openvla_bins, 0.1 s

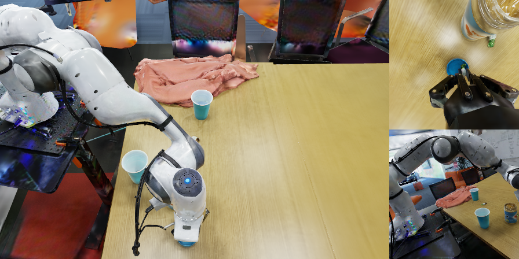R -12 333 884, 1 62 78, 79 -48 38, 18. Camera 936, 0 -63 -78

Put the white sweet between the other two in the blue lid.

128 128 128 128 128 128 0
